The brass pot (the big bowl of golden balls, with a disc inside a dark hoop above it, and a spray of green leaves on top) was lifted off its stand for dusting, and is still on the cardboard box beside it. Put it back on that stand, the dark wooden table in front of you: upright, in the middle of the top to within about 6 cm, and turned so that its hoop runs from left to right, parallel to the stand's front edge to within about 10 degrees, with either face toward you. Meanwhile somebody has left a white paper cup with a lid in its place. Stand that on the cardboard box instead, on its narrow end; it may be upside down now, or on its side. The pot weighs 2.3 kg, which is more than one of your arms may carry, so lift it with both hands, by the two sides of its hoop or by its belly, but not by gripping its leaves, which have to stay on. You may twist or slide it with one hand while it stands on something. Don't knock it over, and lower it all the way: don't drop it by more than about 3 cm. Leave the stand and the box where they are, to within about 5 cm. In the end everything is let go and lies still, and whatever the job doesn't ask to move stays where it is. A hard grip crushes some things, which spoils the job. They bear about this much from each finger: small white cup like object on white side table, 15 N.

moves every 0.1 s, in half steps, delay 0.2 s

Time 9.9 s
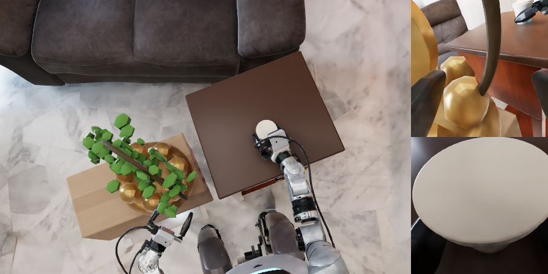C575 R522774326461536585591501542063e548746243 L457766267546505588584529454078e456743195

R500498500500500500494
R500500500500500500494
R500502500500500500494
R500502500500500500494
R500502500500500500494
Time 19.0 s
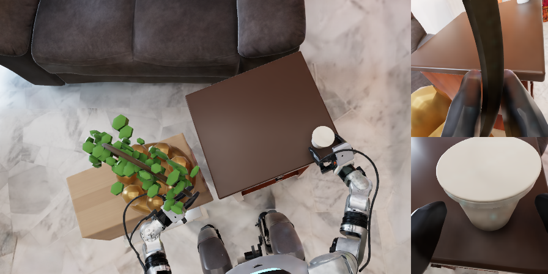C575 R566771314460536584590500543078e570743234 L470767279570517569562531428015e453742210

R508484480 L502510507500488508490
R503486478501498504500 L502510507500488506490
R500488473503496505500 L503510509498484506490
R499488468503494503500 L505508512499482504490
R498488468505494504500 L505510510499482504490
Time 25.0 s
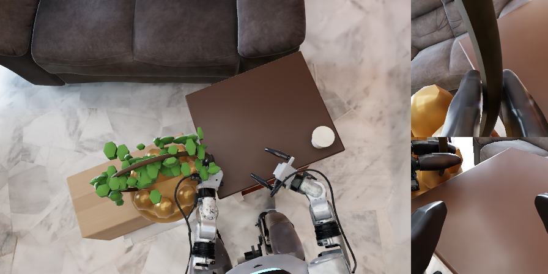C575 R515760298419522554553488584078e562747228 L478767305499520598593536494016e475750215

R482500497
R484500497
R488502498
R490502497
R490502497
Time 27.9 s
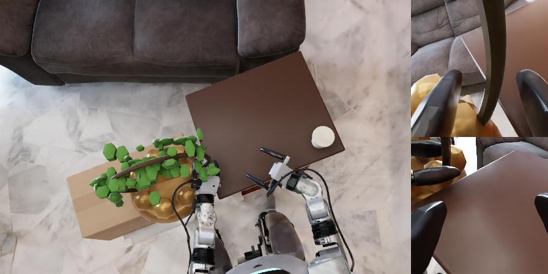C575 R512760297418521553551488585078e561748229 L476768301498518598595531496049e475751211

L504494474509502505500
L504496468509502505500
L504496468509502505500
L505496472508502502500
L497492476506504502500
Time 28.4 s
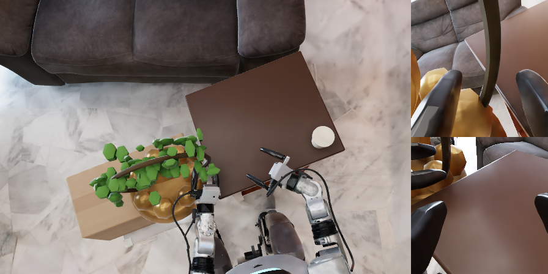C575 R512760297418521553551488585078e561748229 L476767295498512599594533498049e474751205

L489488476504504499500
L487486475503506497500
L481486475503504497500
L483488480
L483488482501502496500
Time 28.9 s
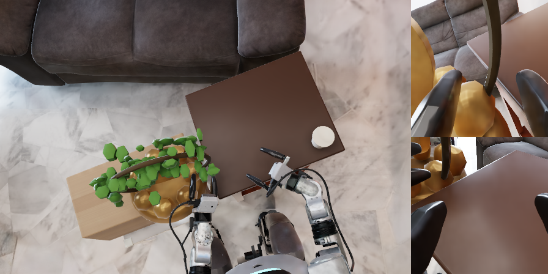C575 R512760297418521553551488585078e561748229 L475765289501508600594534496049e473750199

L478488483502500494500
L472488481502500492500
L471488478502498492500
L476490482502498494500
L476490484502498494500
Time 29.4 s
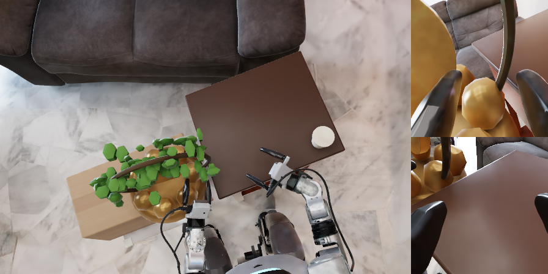C575 R512760297418521553551488585078e561748229 L470763285502506600595530496049e471749195

L471492485500498494500
L468494482500498492500
L466492483500498492500
L471494485502498494500
R494500500500496500500 L471496487500496494510
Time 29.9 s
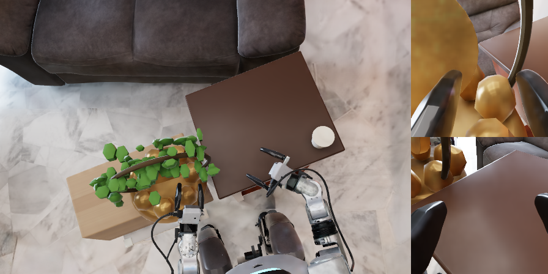C575 R512760297418521553551488585078e561748229 L465760282501505600597525498049e469748192

R490502499497496501500 L467498485500496492510
R486504498495494503500 L463498484500496492506
R486506498495496503500 L461498484500496492500
R486506498495496503500 L464504487498496493500
R484506497495496503500 L464506487498496493500
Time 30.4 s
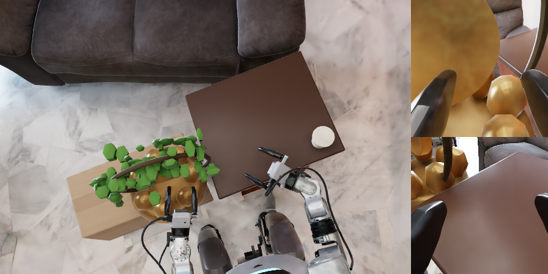C575 R511759298417521551550489586078e560748230 L459758280500503600598520500059e467747190

R482504497495496503500 L462506488498496493500
R480504498492494504500 L460506487499496491500
R480504498492494504500 L458506487497496491500
R484506497492496504500 L462506488498494493500
R482504497494496505495 L461506490498494493500
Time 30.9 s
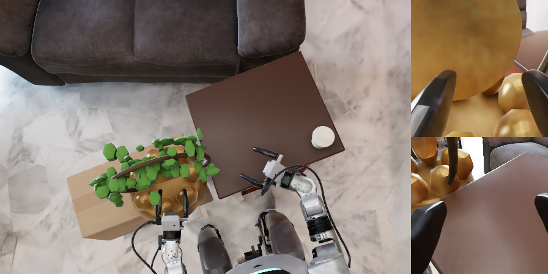C575 R507760298415521548547492588078e559748232 L453758278498502600599513501059e465746190

R480504498494494506495 L461508490498494493500
R478504497494492506495 L457508491498496493500
R476504497494492506500 L457508491498496493500
R478502495494494505500 L459508489498496493500
R478500495494494505500 L459506489498494493500
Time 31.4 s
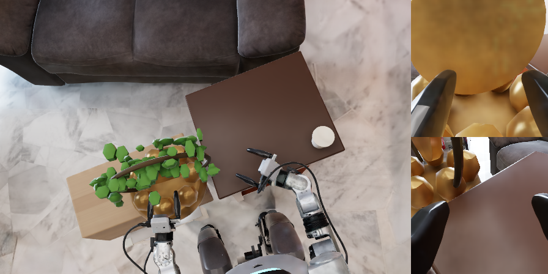C575 R503761297413520544544496590072e557748234 L446759277496503600600507503059e464745190

R478500495494494506500 L457506489496494492500
R478502497492494506500 L455506490497494491500
R478504497492494506500 L455510490497494491500
R480504498494494505500 L459510489496494492500
R480504496494494505495 L457508489495494494500
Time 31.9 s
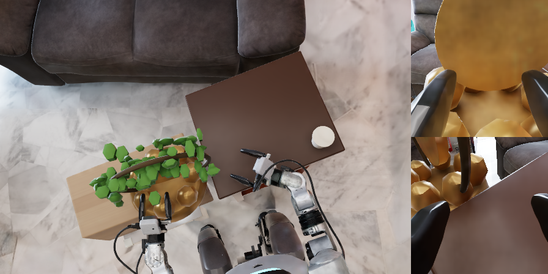C575 R499761297410519540541500591072e555748236 L440759276495503600600501505059e461745191

R480500496494494506495 L457506489496494492500
R478498497494494506500 L454508488496494492500
R478500497494494506500 L454508488497494491500
R480500498496494505500 L457508489498494493500
R482502497496496505500 L458506487498494493500
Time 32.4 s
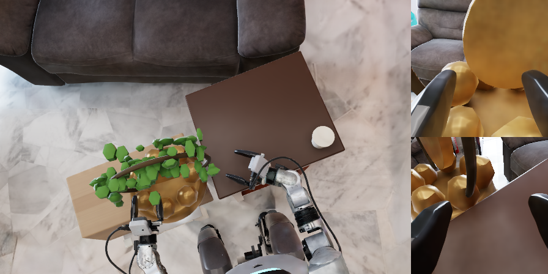C575 R495762297409519536538505593067e553748238 L433760275493504600600495508059e459744192

R480500496496496505500 L456506486496494492500
R480500498494494505500 L454504486496494492500
R480498498496494505500 L454504488496492492500
R482498497496494505500 L458504487498492493500
R484498497496496505495 L460502487497494495500
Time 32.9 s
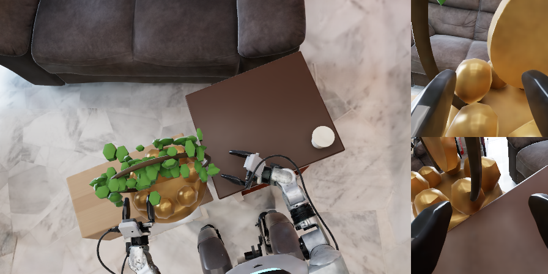C575 R491762297407518533535508593067e551747240 L426761274491506599599489510059e457744194

R484498497496496505495 L462502488497494495500
R486498498496496505500 L464502489497494495500
R487498496496496505500 L464502489497494495500
R488496498496496505500 L466502487497494495500
R488496498499496504500 L468502488497496495500
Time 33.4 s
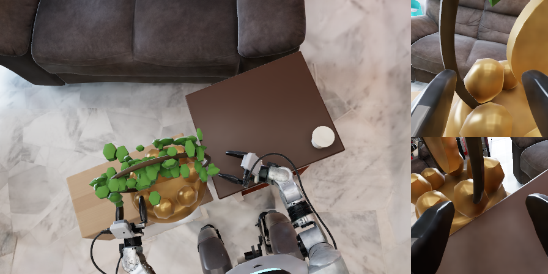C575 R489763297406517531533511594063e549747241 L421762273489506599598484512059e455743196

R490496497 L476502490
R490496497 L475500492
R490496497499498504500 L476500490498494499500
R490496499 L473500492497494497500
R490496499499496504500 L473500492497494497500
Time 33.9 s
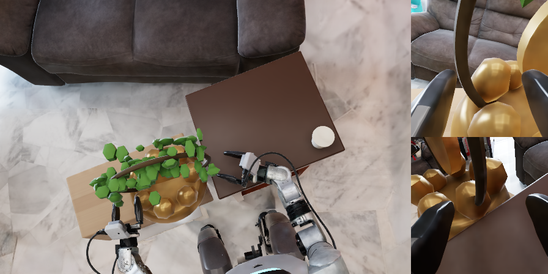C575 R488763297406517529532512594063e548747242 L418762272488507599597481513059e454742197

R490496499 L473500492
R490496497499496504500 L476500490
R490496497 L476500490499496497500
R490496499497498503500 L476498490
R488496498 L475498492
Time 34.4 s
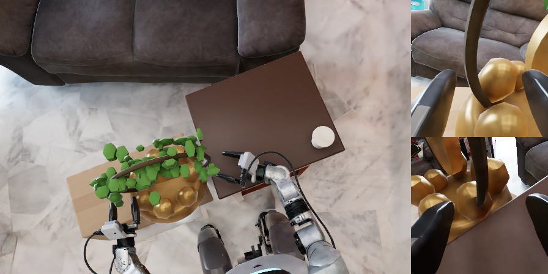C575 R487763297405516528530513594063e548746243 L416763272487508599597479514059e453742198

R488496498496496505500 L475498492498496499500
R490496499496496505500 L475500492499494497500
R490496497 L476498490
R490496497 L476498490
R490496497 L480498492
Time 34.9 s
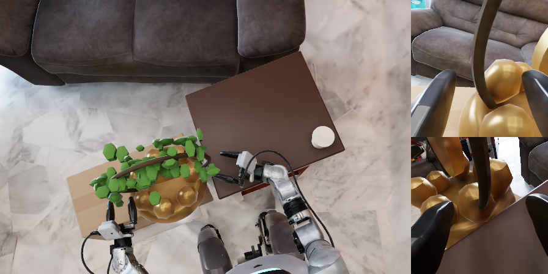C575 R485763297405516526529515595063e547746244 L413763272487509599596478515059e452741200

R492496500 L482498492
R494494500 L485496493
R496494501 L486496491
R496494499 L486496491
R496496499 L485496493
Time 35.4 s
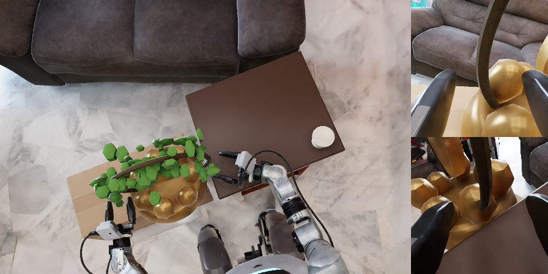C575 R485763297405515526529516595063e546746244 L412763272486509599596477515059e452741201

R496496499 L489498495
R496496499 L495498496
L497498497
hold
hold
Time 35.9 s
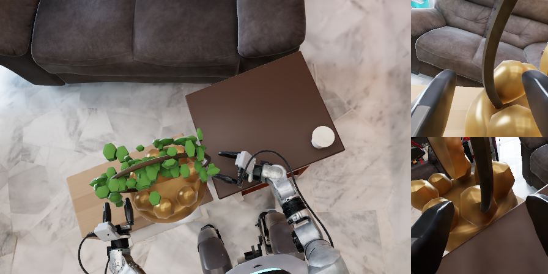C575 R484763297405514526528516595063e546746244 L411763271485509598596477517059e451741201

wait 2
R491500503 L501502511
R482502505 L502504521
R477506505500498500500 L502508526
R484508503 L505514518496500499500
R486510504501498498490 L503514516496498499493
R486508504501500498490 L505512518496498499493
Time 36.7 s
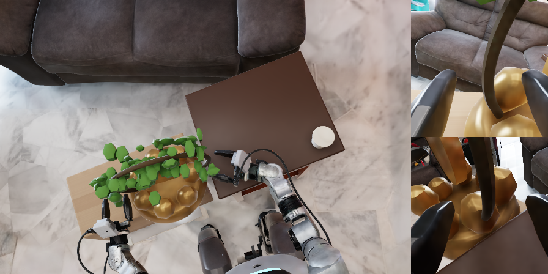C575 R481762297404513525527516595063e544745246 L410762274484508599596477517059e451741203

R484508503501500496494 L504512520498500499495
R486508504 L505512518
R487508502 L505512516
R489508503 L506510514
R489508501501498498492 L506508514498502499492
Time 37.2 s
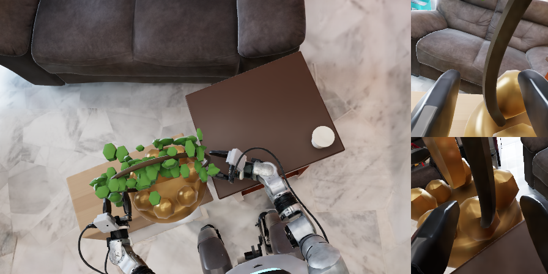C575 R478762299404513525527516595053e542744248 L409763278483508598596477518052e450741207

R491508501501498498492 L506508514498502499492
R491508501501500498495 L508508515
R491506501 L508508515
R491506501 L508508513
R491506501 L507508513
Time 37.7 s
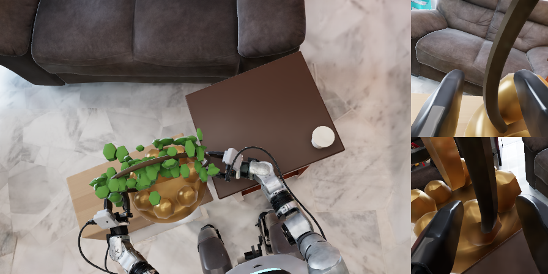C575 R475763299404513525527517595046e540743250 L409763280483508598595477519045e450740210

R493506502 L508508513
R493506502501500498495 L508508515498502499495
R492504504501500498495 L508508515498502499495
R491504503 L508508515
R492506504 L508508515
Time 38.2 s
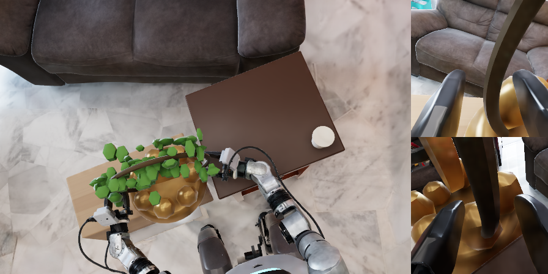C575 R473764299404513525527517595043e538742251 L409763282483509598595476519042e450739213

R495506503 L509508511
R499506502501500498460 L510508509497504501460
R500504500501500498460 L510506507497504501460
R500502500501500498474 L510504507498504499475
R501502503501500498487 L505506504498500499483
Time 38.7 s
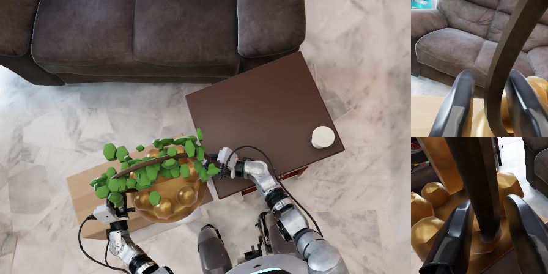C575 R472764299404513524526517595021e537741252 L409764283483509598596477518022e449739215

R499502502501500498487 L505506504498500499483
R500502500501500498487 L505506504498500499483
L505506504
L505506504
L506506502
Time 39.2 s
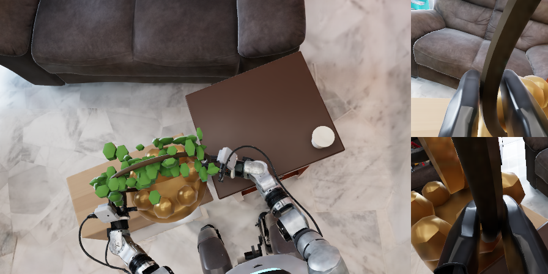C575 R472764300404514524526516595015e537741252 L409764284484509598596478518017e449739215

L504504501
L504504501
L504504501
L504504501
L504504501
R500488500 L504492501
R500476500 L504480501
R496458505 L501462504
R489440509 L495444509
R484416512505500506490 L488418513506502500490
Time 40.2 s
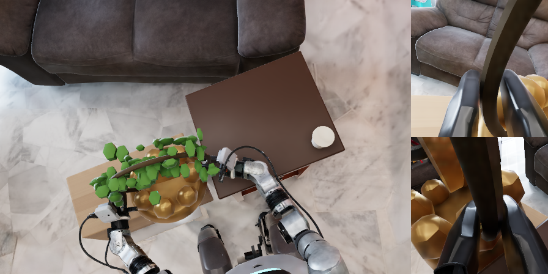C575 R472764299405517525527517595015e537741251 L409764284483512598596478519017e449739213

R479396512508498509490 L482394517511502504490
R479378512511498512490 L481368519518502508490
R479368512514498515490 L479342521525500514490
R482360511514498517490 L481334521527500515490
R484362510514498517490 L484334518525500514490
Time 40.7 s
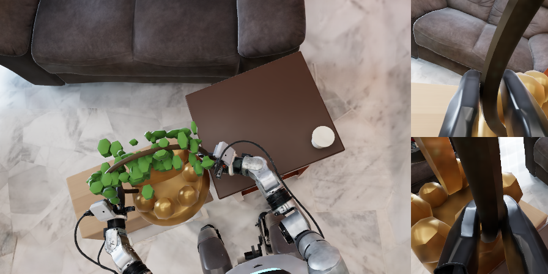C575 R471756300406524525530520593015e538741251 L409760283485523596594473521017e447737207

R491366510512500516490 L490342518524502512490
R495366511512500516490 L493338517526500512490
R507366517511502518490 L505342523526500512490
R518370522511504518490 L518342524527500513490
R521394519511504518490 L520362523527500513490
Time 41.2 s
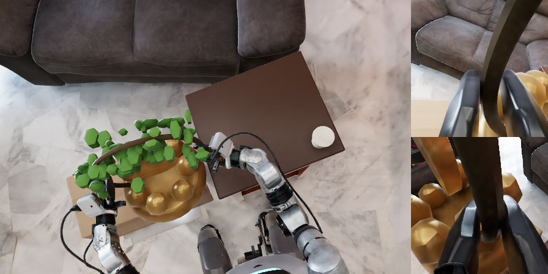C575 R470738303406523526531520593015e536738255 L408742286484524596594474522017e443732206

R521414515511504518490 L519382519527500513490
R519428514512504516490 L516396516527500513490
R519430514512502516490 L517396518528500511490
R517430514514502517490 L516396517528500511490
R520432517514504517490 L519400519528500511490
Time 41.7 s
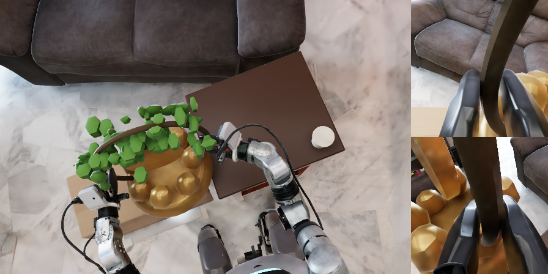C575 R476728307407521531536522591015e537735259 L414733289483524596594475523017e441731207

R522438515514504515490 L520406517528500511490
R524442518514504515490 L523410520529500509490
R524442518514504515490 L523410520531500510490
R522444515514504515490 L522412517531500510490
R523448513514504515490 L522412517529500509490
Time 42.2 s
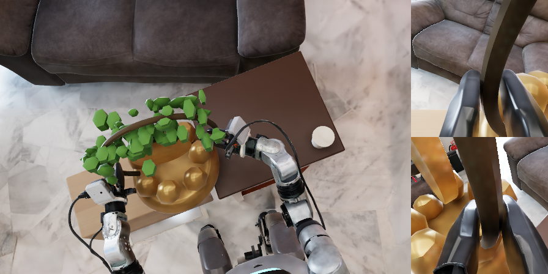C575 R481725310409519536540523589015e539735260 L419730293483524595594476523017e442731209

R525450514514504515490 L524414518529500509490
R526450517515504513490 L526416519529500509490
R526448517515504513490 L526416519529500507490
R524450516513504512490 L524418518529500507490
R524452516513504512490 L524418518529500507490
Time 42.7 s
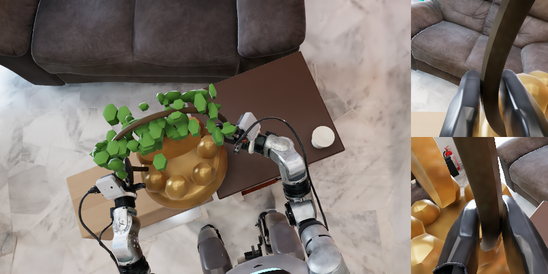C575 R487724313411518541544524586015e542735260 L425730295482524595595477523016e444733212

R526452517513504512490 L526418519529500507490
R528454517515504513490 L528420519527500506490
R528454517513504512490 L528420519527500506490
R524454516513502512490 L524422518528500505490
R524456516513504511490 L526426517528500505490
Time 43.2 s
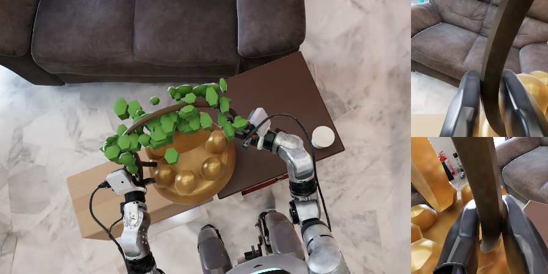C575 R494724317413516546549525584015e544735260 L431729298482523596595478523016e445735215

R526456517513504511490 L526426517528500505490
R528456517513504511490 L528426519528500505490
R528458517513504511490 L529426520526500504490
R524458516513504512490 L528428519527502502490
R524458516513504511490 L528430517527502502490
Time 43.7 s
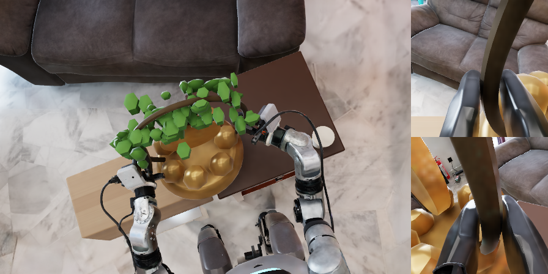C575 R500723321415515551553525581016e547735261 L437728301481522596595479524016e448736218

R526458517513504511490 L528430517527502502490
R530458518513504511490 L532432518525500501490
R532458518513504511490 L532434518525500501490
R528458517513504511490 L530436518525502500490
R526458517514504509490 L530434518525502500490
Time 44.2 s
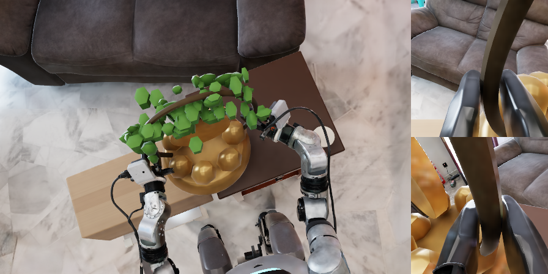C575 R506723324418514555557526578015e549734261 L443727304480521596595480524016e450737222

R528458517514504509490 L530434518525502500490
R530458518514506509490 L534436519523502499490
R530458518513506511490 L534436519523502499490
R528456517514504509490 L532438518523502499490
R526456517514504509490 L530438518524502497490
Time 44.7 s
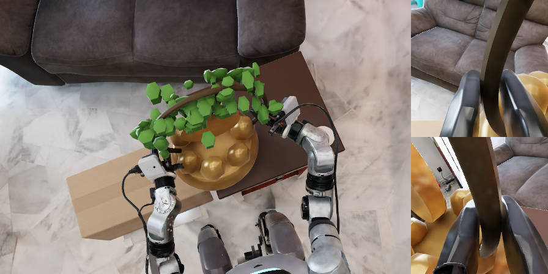C575 R513723328421513559560527575015e552734261 L449727307480521596595481524016e453738225

R526456517514504509490 L531438520524502497490
R528454517514504509490 L533438521524500497490
R530454518514504509490 L533438521524500497490
R526454517514504509490 L529440520524500497490
R524452516516504509490 L529440520525502495490
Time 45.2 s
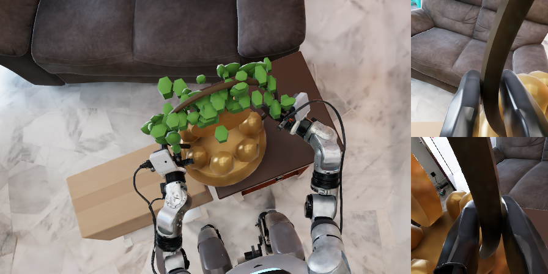C575 R519724331424513564565528571015e554733262 L456726310479521596595483524016e456738229

R526450517517504507490 L529440520525500495490
R528450517517504507490 L532440518523500495490
R528450517517504507490 L532440518523500495490
R526450517517502507490 L530440518523500495490
R526450517517504507490 L529440520523500495490
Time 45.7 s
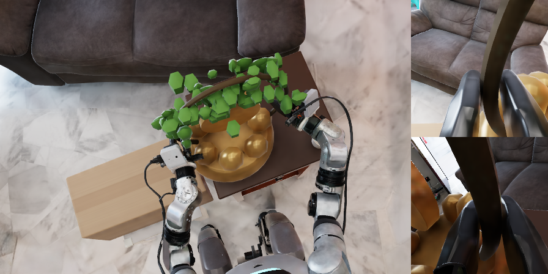C575 R526724334428512568568529567015e556732262 L462726313479520596595483525016e460738232

R530450518517504507490 L531440520522500496490
R530450518517504505490 L531440520522500496490
R531450520517504505490 L534440519523500495490
R528448517517504505490 L530440518523500495490
R528450517517506505490 L530442518523500495490
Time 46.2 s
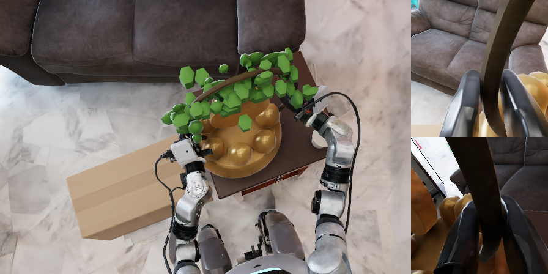C575 R532725338431511571571530564015e558730263 L468726316478520596595484525016e464738236

R530448518517506505490 L534442519523502495490
R532450518517506505490 L533442521523500495490
R532450518517506505490 L535442521523500495490
R530450518517504505490 L534442519523502495490
R528452517517504505490 L533444516523500495490
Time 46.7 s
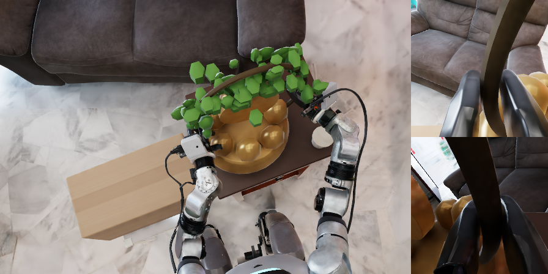C575 R538725341435510575574530560015e560728264 L474726319478519596595484526017e468737238

R530454518517504505490 L533446516523502495490
R530456518515506505490 L534450517521502494490
R530456518515506505490 L534450517521504494490
R525458514515506505490 L529452513521502494490
R521464513514504502490 L526458512519504493490
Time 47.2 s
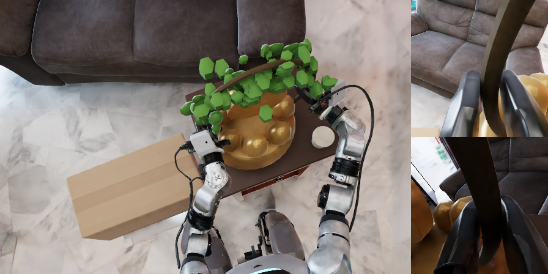C575 R543725344437509578576530558015e561725265 L479726322476518595595484527017e472736241

R516468509514504502490 L522462509519504493490
R516474509512504502490 L520466508518504495490
R514478509511504504490 L520470508518504495490
R514480509510502503490 L520472508516504495490
R511478505508502502490 L517470505514504494490
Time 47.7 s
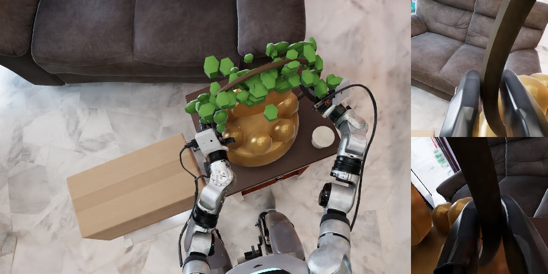C575 R546725346439506579577529557015e562723266 L481726323476516596595483527017e474736241

R509484505508502502490 L515474505513504493490
R508484502508502502490 L513476504513504493490
R508488502508502502490 L513480504513504493490
R506490502 L511482504512504495490
R506494502 L511486504510504495490
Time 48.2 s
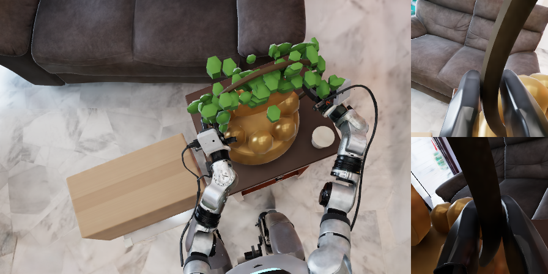C575 R547725346440504580577528557015e562723266 L482727323475514596595482527017e475736241

R506498502 L511490504510506495490
R506502502 L511492504508506496490
R506500502 L513492504508506496490
R506504502 L511496504505504497490
R506508502 L511498504505504497490
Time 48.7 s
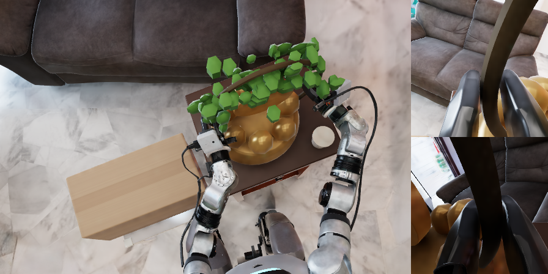C575 R547725346439502579577527558015e562723266 L482727324475511596595481526017e475737240

R506510502 L512502502505504497490
R506514502 L512506502503506497490
R506516502 L510508501503506497490
R506516502 L512506502501506496490
R506516502494502500490 L510506501
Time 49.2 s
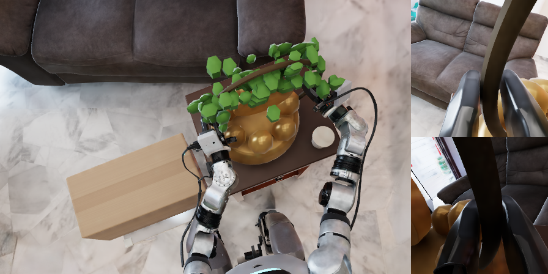C575 R547725346439499579576526559015e562723266 L482726324475508596595481526017e475737240

R506516502494502500490 L510506501
R506516502494504500490 L510506501
R506516502494504498490 L510506501
R508514502494504498490 L512506502
R506516502494504500490 L512508502
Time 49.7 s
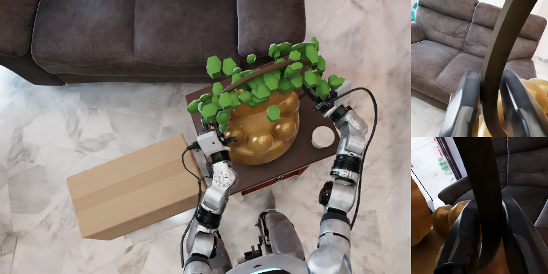C575 R547725346439498579576526560015e562722267 L482726324475508597595480526017e475737240

R506516502494504500490 L512506502
R506516502494504500532 L512506502499504497529
R506516502494502500532 L510508501499504497529
R504510499496500499524 L508504500501504498523
R504494499503500499506 L502490501
R504484501 L499488502
